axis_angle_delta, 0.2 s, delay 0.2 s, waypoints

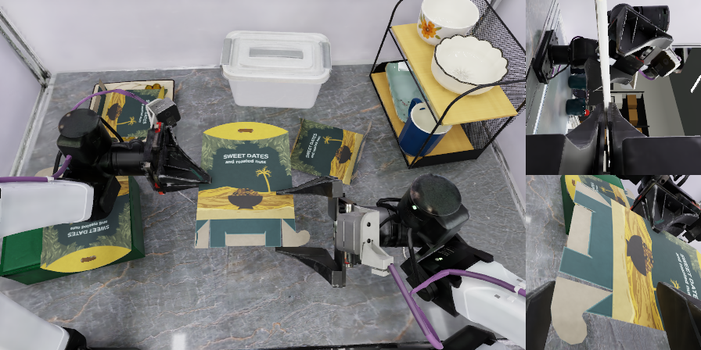R 194 -37 214, 0 100 -1, 84 1 54, 84. L 274 92 209, 1 -100 0, 2 0 100, 2. Camera -2 -8 707, 49 1 -87, 0 -100 -1

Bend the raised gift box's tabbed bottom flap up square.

right position: 2.5 0.0 3.3; rotation: 0.05 0.99 0.10 20.6; gripper: 8.5
left position: 0.1 0.0 0.0; rotation: 0.20 -0.22 0.95 0.5; gripper: 0.0
